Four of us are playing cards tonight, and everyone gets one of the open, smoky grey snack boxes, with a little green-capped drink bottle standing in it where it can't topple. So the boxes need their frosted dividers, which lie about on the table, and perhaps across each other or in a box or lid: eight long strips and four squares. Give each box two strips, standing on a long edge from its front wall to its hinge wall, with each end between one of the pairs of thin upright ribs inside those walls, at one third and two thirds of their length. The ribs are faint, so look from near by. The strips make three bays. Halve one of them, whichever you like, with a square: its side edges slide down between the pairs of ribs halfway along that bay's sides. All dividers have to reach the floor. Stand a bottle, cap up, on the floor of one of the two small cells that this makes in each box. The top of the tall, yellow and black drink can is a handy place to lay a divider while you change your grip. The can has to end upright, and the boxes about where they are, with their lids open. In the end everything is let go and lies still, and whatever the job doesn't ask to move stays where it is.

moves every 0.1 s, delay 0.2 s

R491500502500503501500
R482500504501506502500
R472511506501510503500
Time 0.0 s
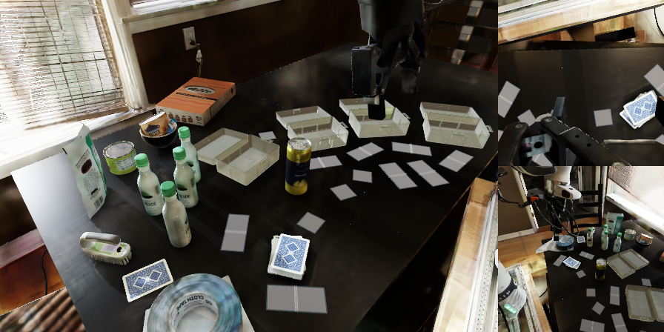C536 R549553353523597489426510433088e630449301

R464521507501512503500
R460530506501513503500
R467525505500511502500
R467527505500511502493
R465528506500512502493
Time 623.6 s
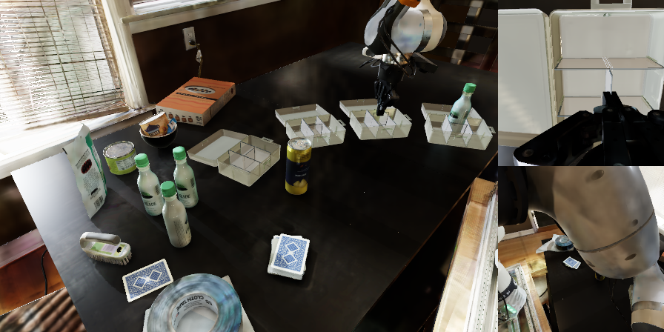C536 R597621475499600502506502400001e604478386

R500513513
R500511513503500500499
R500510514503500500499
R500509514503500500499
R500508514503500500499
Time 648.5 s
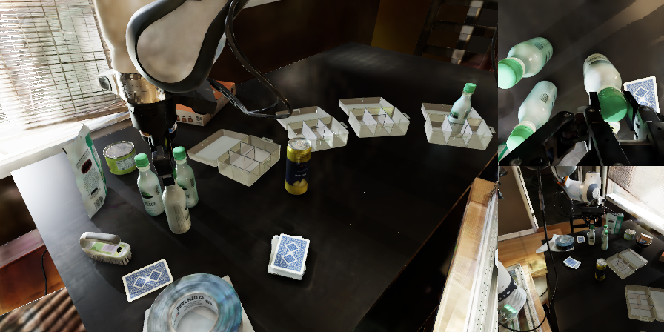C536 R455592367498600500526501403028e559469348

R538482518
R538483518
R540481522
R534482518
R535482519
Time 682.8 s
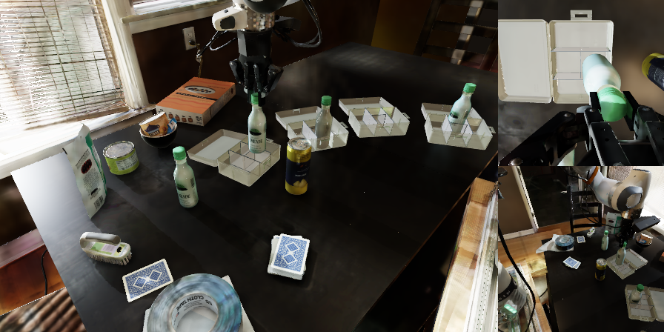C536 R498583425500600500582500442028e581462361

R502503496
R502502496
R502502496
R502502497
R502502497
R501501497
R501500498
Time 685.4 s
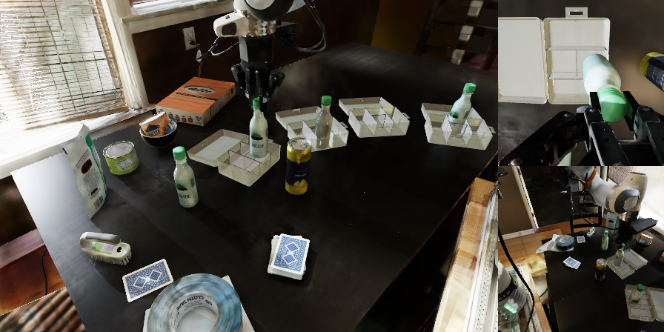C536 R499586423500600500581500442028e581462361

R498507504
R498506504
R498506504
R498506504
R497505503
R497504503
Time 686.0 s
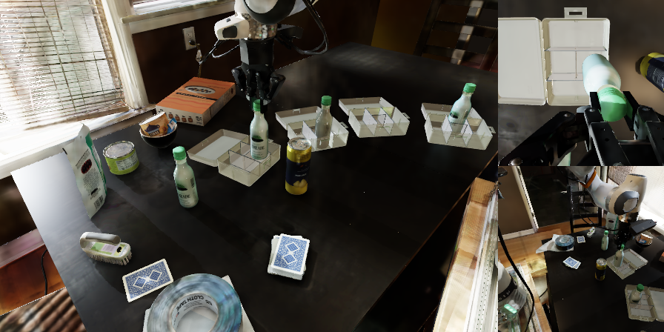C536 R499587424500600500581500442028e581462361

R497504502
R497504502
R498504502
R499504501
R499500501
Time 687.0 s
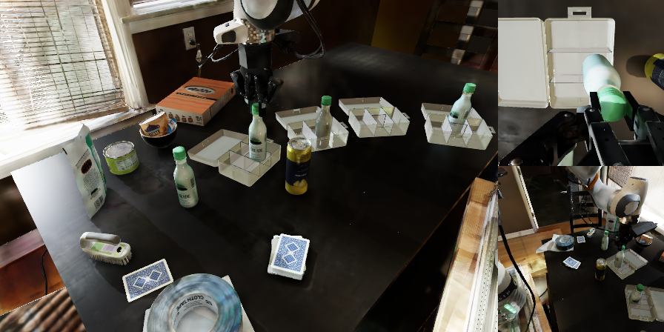C536 R498590425500600500581500442028e580464363

R503497497
R503497497
R504498497
R504499496
R504500496
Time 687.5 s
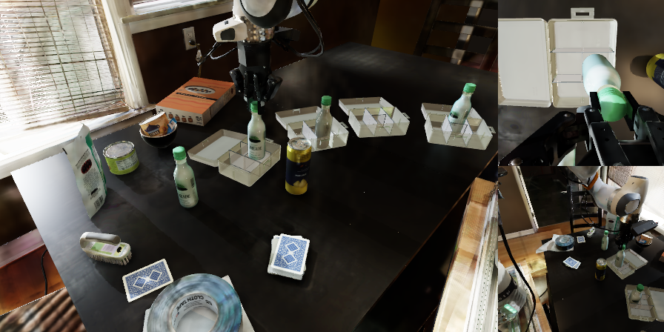C536 R498589425500600500581501442028e580464363

R504500496
R503500497
R502500498
R502503498
R501506499
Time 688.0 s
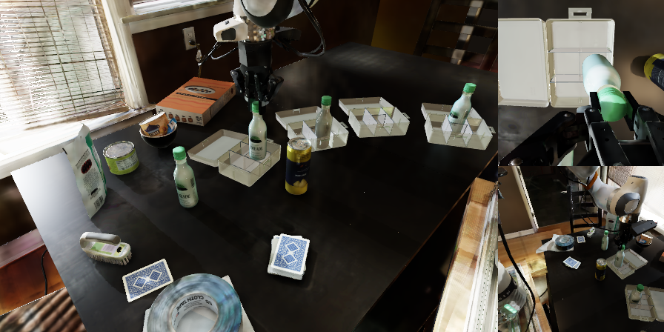C536 R498588425500600500581500442028e580463362

R501509499
R500511500
R499513501
R498514502
R497516504
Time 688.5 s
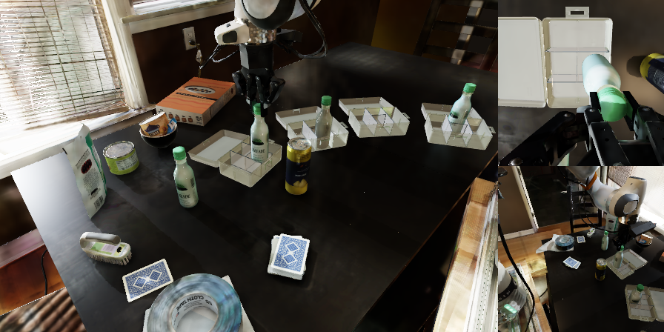C536 R500590423501600499582499442028e580463362

R495518505
R494519506
R493520507501500503490
R493517507501500503490
R493516508501500503490
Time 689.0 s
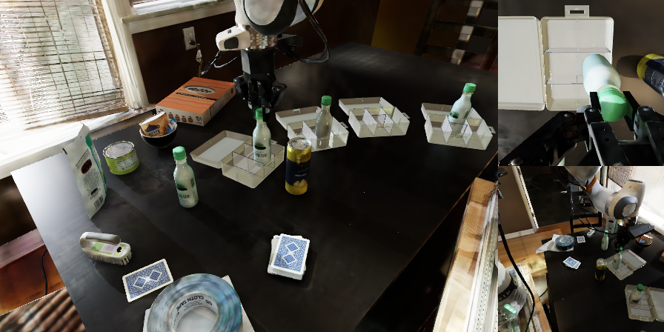C536 R501593422503600499582497442028e580464363

R493516508502500503490
R493514508502500503490
R493516508502500503490
R493517507502501503490
R493515507
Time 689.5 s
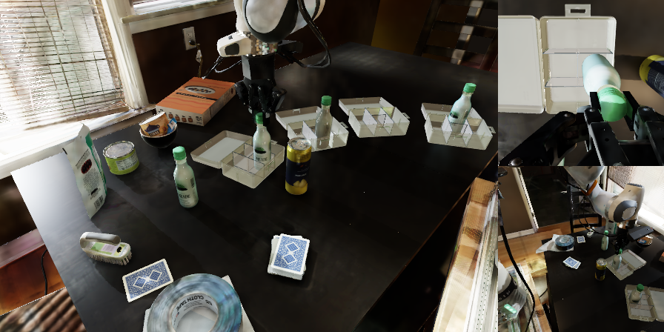C536 R501596422502600499582497443028e580465364

R493513507
R493510507
R492509507
R493507505
R495505504
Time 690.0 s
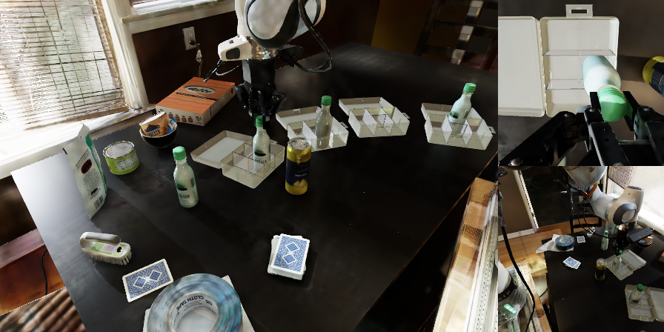C536 R500598423501600499581499442028e579466365

R497503503
R498501502
R498501502
R498501502
R498501502
R499501501
hold
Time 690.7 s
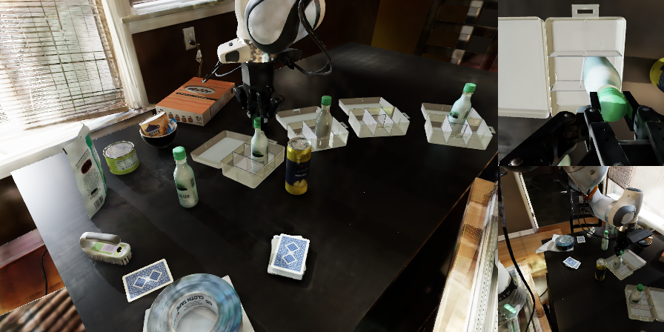C536 R499599424500600500581500442028e578467366

hold
hold
hold
R500501500499500499528
R500501500499500499528
R500501499499500499528
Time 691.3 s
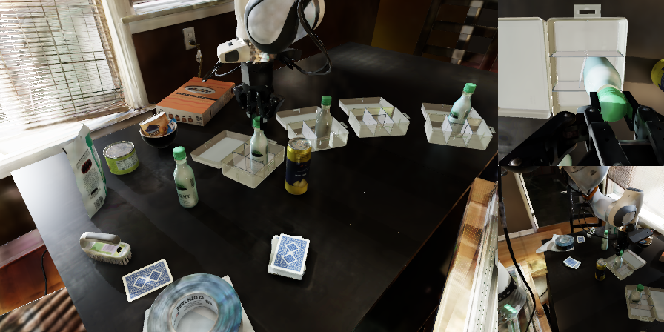C536 R499599424500600501581501442028e578467366

R501500499499499499521
R502498499500499499512
R502497499
R502497499
R503497498
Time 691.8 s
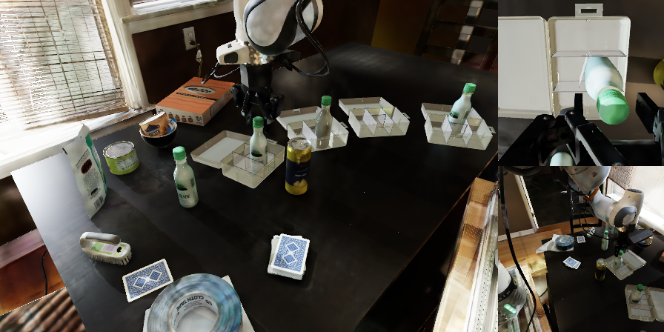C536 R498600424499600500581501442056e578468367

R503497498
R503497498
R503497499
R502497499
R502497499
R501495499
R501493499
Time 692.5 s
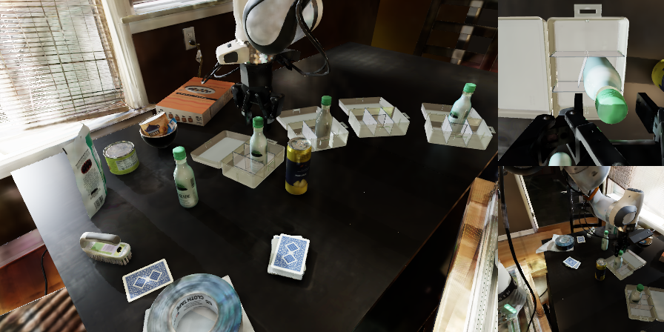C536 R499600424500600500581500442056e578467367

R501483499
R501473498
R493467493499502501500
R486465487499503501500
R474474479498506502500
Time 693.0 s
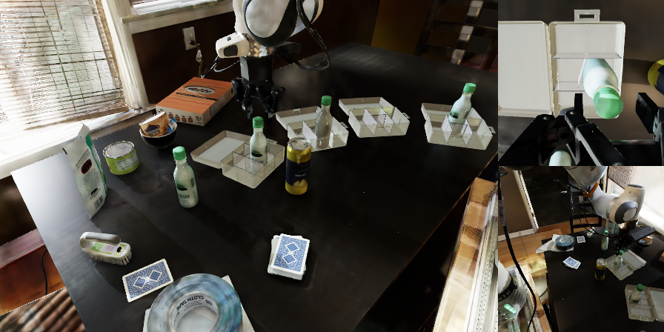C536 R499595425501600502582500442056e579466365

R465485472497508502500
R460495469497509502500
R457501467497509502500
R455504469497509502500
R455505471496509502500
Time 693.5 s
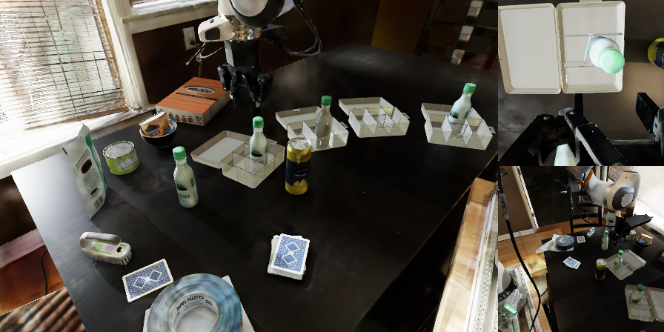C536 R491586418502600503579501439056e578463360

R454507473496509502500
R453508474497510502500
R454508475497510502500
R453508475497509501500
R455508476497509501500
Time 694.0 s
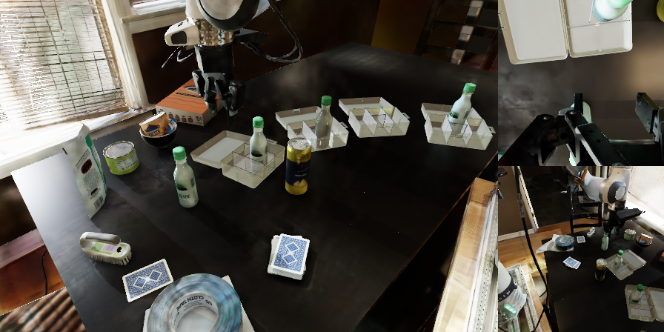C536 R477585407501600502574501432056e571465358

R457508479498508501500
R466508485498507501500
R471510489498506500500
R476511493499506500500
R478512494499506500500
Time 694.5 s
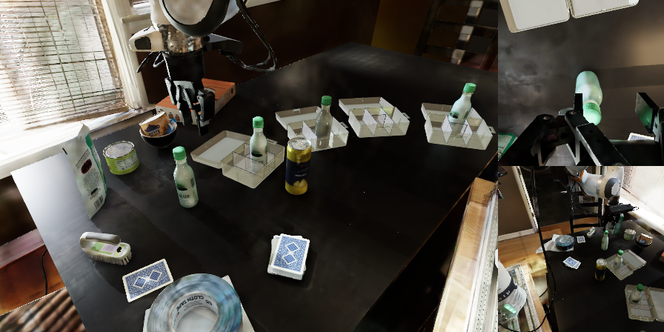C536 R463585397500600501568500427056e565469357

R479512495499505500500
R482512496499505500500
R484511497499504500500
R485510498500504501500
R486510499500504501500
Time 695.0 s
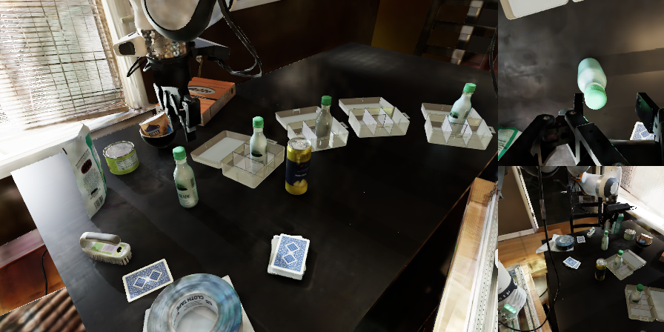C536 R458586393501600500565500424056e561472357

R486510498500504500500
R488510499500503500500
R490509501
R492509502
R494508503
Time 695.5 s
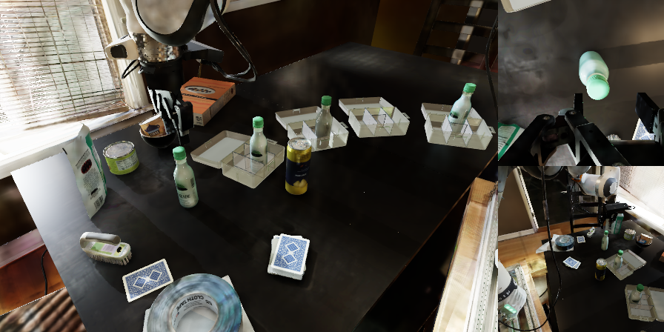C536 R455587391500600500564500423056e559474357

R495508504
R495508503
R496508502
R496506501
R497503501
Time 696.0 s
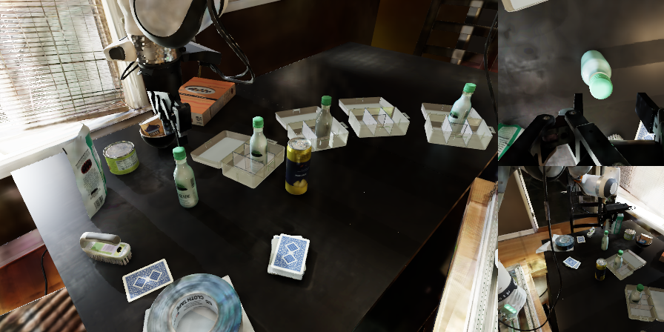C536 R454588392501600500563500422056e559475357

hold
hold
R501498500
R502498499
R502499499
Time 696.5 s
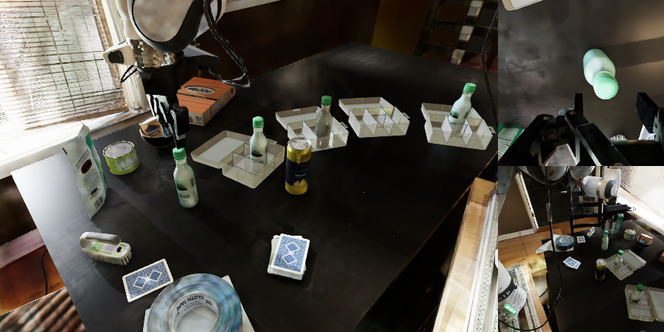C536 R453589392500600500562500422056e557477358

R502499499
R502499499
R502499499
R502499499
R502499499
R503507499
R504514500
R504520500
R503519500
R500519500
R497518500
R495517500500500503500
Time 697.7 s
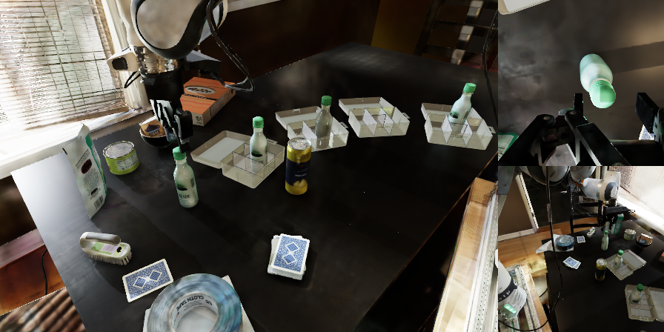C536 R455592392503600500563498422056e557477358

R494516500500500503500
R494516501500500504500
R494515501501500504500
R494515501501500504500
R495512501501501503500
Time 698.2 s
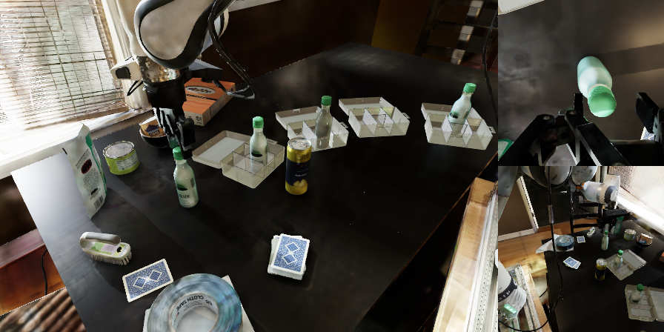C536 R455596392503600499563498422056e556479359

R495509501500501503500
R494507501500500503500
R494506501500500503500
R494506501500500503500
R494506501500500503500
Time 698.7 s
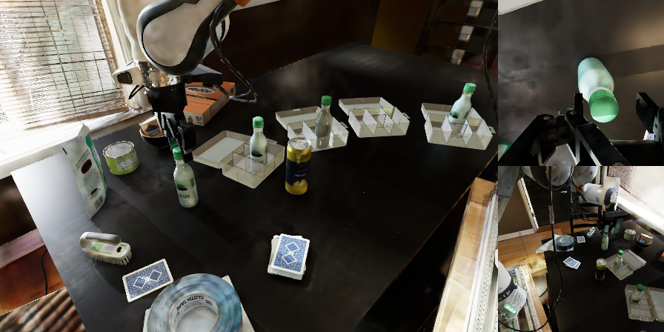C536 R455598392503600500562498422056e556480359

R495505501500500503500
R497504500
R498502500
hold
hold
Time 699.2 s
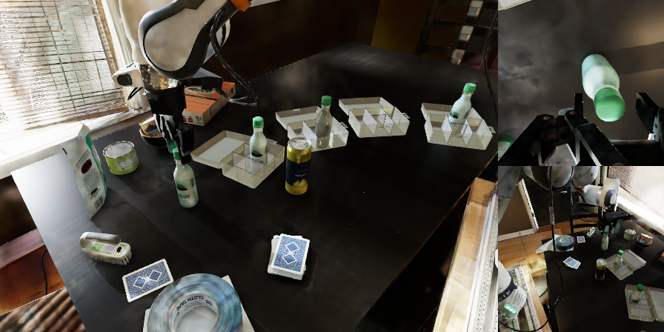C536 R454600392501600500562499422056e555481360

hold
hold
R502499500
R502499500
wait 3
R501498500500500500460
R501498500500500500460
R501498500500500500460
R501498500500500500460
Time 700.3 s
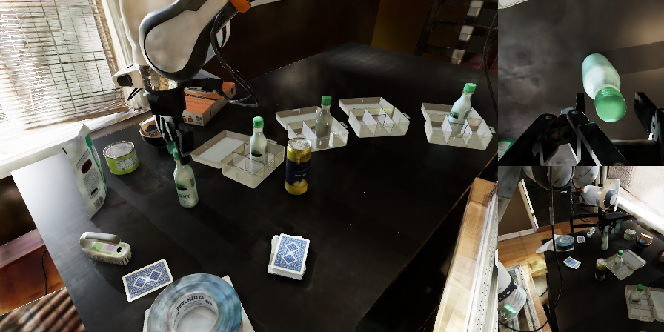C536 R454600392500600500562500422048e555481360

R501499500500500500467
R501499499500500500472
R501499499500500500472
R501499499500500500472
hold
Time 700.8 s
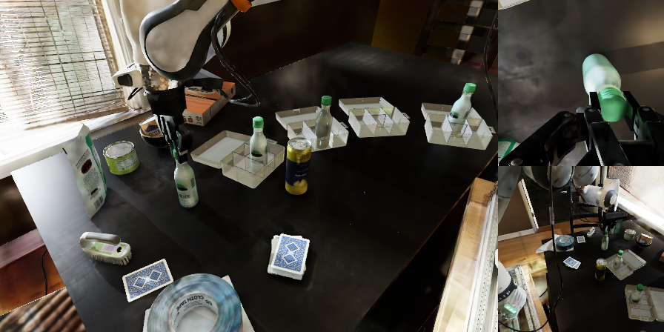C536 R454600392500600500562500422028e555481360

hold
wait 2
R499493500
R499487500
R504473508500502500490
R510462516500503500490
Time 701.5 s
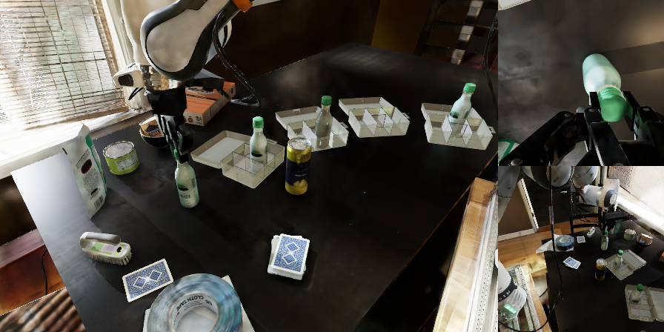C536 R454599392500600500562500422028e556480360

R519461524499505499490
R526464528498505498490
R529470529497505498490
R523480518496503498490
R522484518496502498490
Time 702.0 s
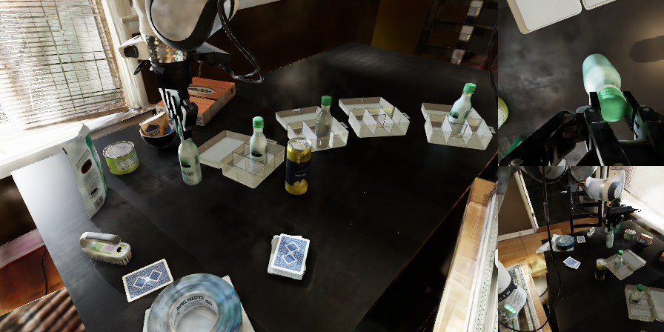C536 R458588402499600503558504419028e560475360

R522486519496502498490
R524484524496503499490
R520487518496502499490
R522488521496502499490
R523489523496502499490
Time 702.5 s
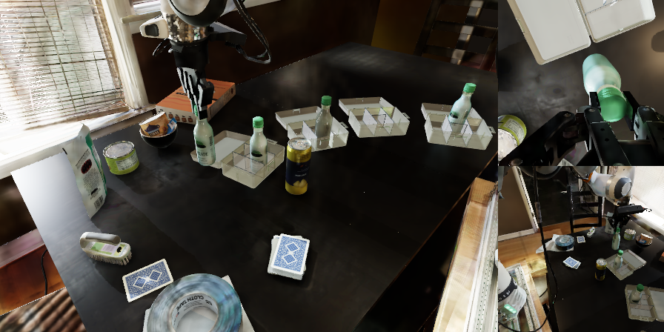C536 R466583413499600503554503416028e565472362

R525489527496503499490
R521491521496502499490
R521492523496502498490
R522494525496503498490
R523494530496503499490
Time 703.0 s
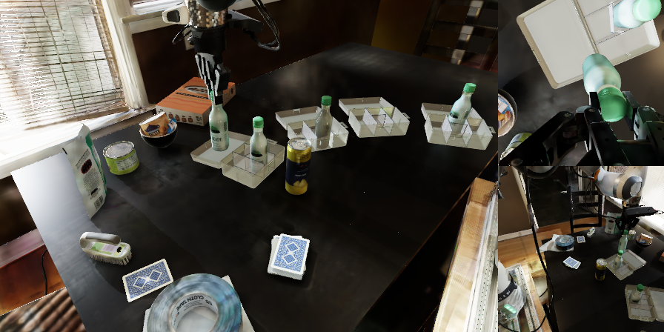C536 R474580425499600503550503414028e570471364

R517494525496502499490
R517494528496502499490
R517494530496503500490
R518495534496503500490
R513497527496502500490
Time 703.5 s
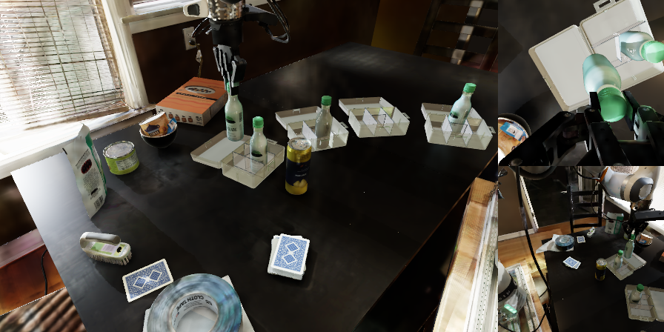C536 R483579436500600503547503412028e573470367

R513499529496502500490
R513500531496502500490
R515501536496503500490
R510502529495502500490
R513502530495502500490
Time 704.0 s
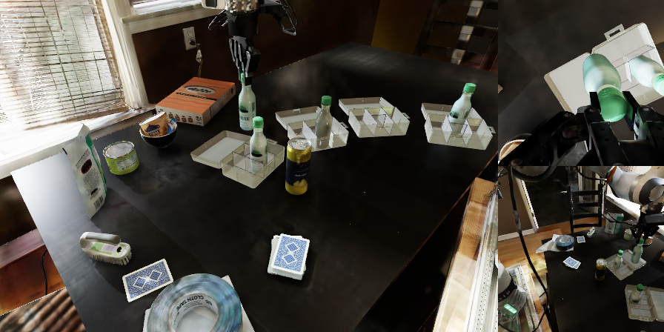C536 R492578447500600504542503410028e576471369

R516503530495503501490
R520502533496503501490
R515502526496502501490
R519502524496502501490
R522502522495503501490
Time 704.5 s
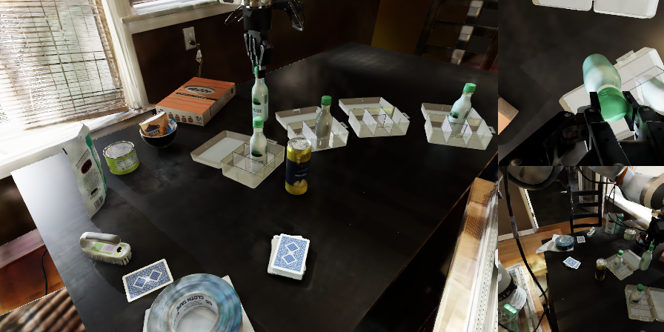C536 R501578459501600504538503408028e578473373

R528501523495503501490
R521501518496502501490
R525501515496502501490
R528501511496502501490
R535500510496503501490
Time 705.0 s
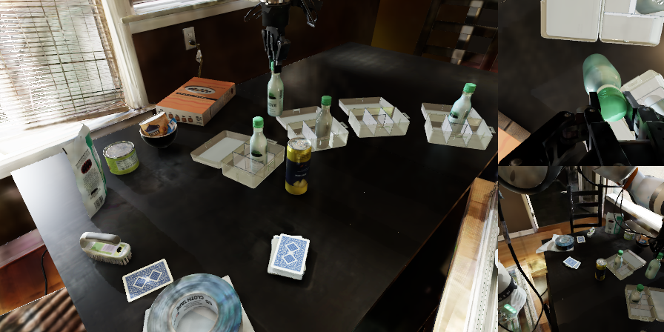C536 R513578467501600503534503406028e582473376

R528500505496502501490
R532499501497502501490
R535497497497502501490
R540497495498503501490
R531496496498502502490
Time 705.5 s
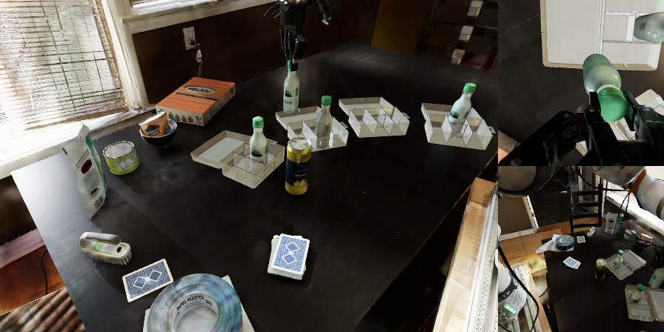C536 R525579472501600502529501404028e587472377

R533497496499502502490
R534497495499502503490
R539498495499503503490
R530498496499502502490
R532497496500502502490
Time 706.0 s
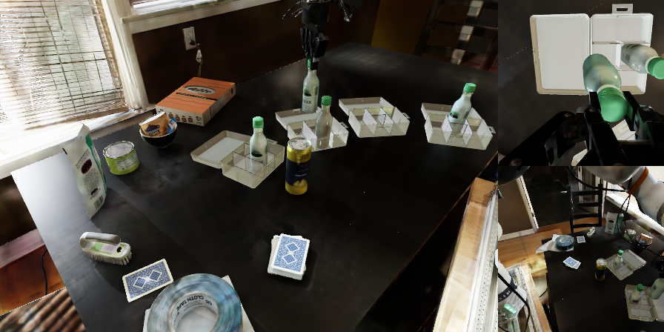C536 R540579472502600500525500403028e592468374

R533497496500502502490
R538497496500503503490
R530497497499502503490
R532497498499502503490
R533497498500502503490
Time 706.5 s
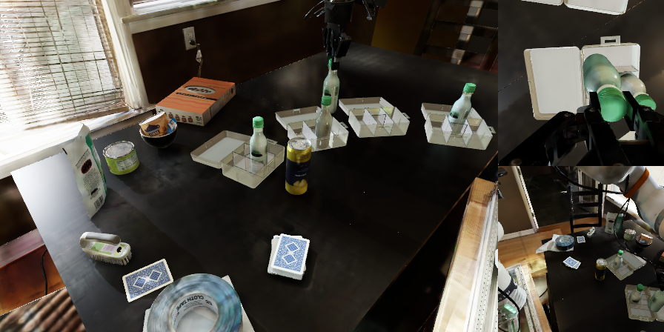C536 R555579472503600500520500402028e597464371

R537497498500503503490
R528497498500502503490
R531496499500502503490
R532496499500502503490
R537496499500503503490
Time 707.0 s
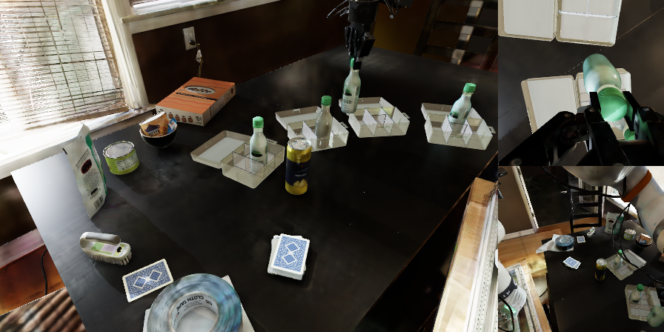C536 R570579471502600500516499401028e602461369

R528497500500502502490
R530497500500502502490
R529497501500502503490
R529497501501502503490
R528497502501502503490
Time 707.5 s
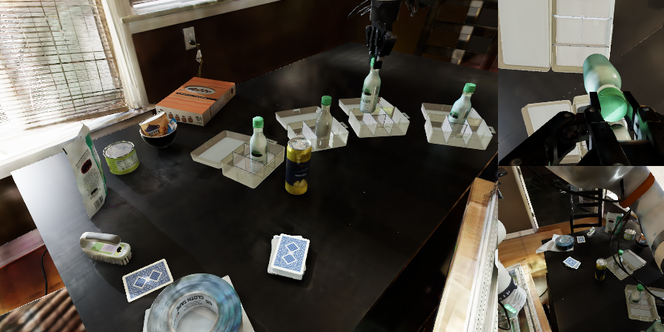C536 R585579471503600499511499401028e606460367

R518497502
R511501502
R505504502
R504506502500500503490
R504506503
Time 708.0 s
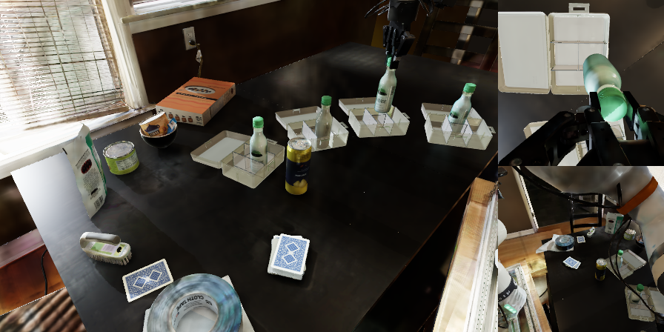C536 R595579470502600500508499400028e608459366

R504506505
R503506506
R503506506
R502507507
R501507507
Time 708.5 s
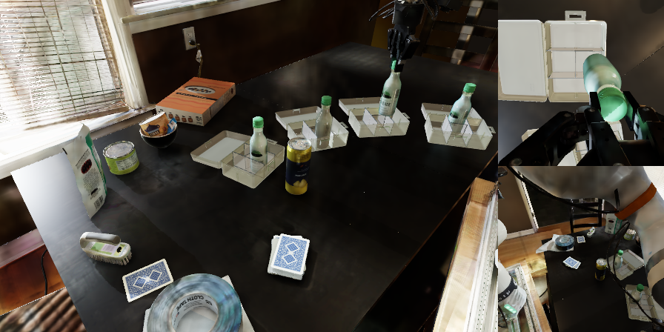C536 R599581469502600499507499400028e609459366

R498505508
R496504508
R495503508
R495503508
R495503508
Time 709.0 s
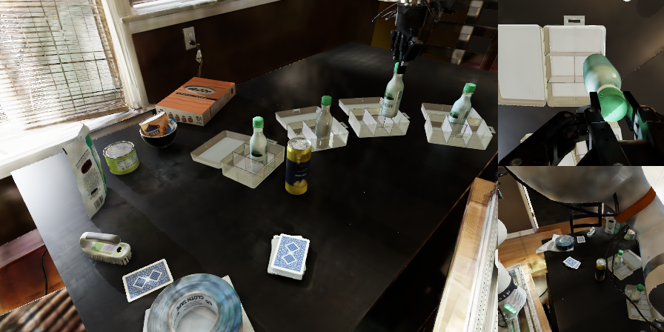C536 R600582469502600499507499400028e610459366

R496503508
R497502507
R498500507
R499499506
R499499504
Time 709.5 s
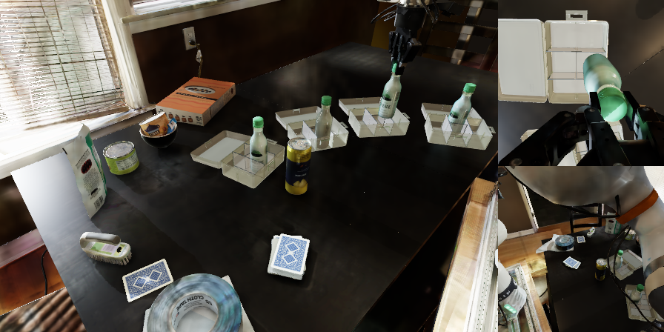C536 R599583470500600500508500400028e610459367

hold
hold
R500499497
R500499497
R500499497
